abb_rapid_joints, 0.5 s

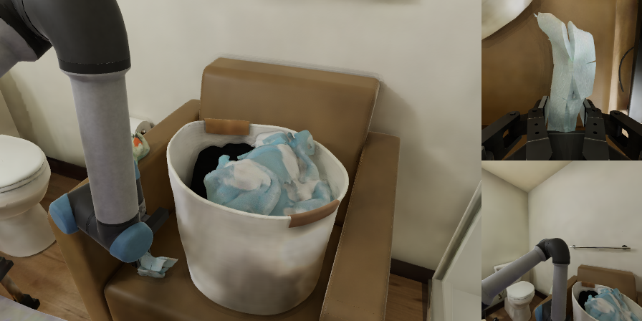R joints -198 -28 124 -186 -90 76, 456 -7 -252, 0 1 -100, -100 7 0, 38. Camera -34 -466 467, 78 28 -56, 33 -94 0
MoveAbsJ [-198.1,-27.8,123.6,-185.7,-89.9,75.8], vmax, fine, tool0;
g_MoveTo 37.6;

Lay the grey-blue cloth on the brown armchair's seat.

MoveAbsJ [-198.1,-27.7,123.6,-185.7,-89.9,75.9], vmax, fine, tool0;
g_MoveTo 85.0;
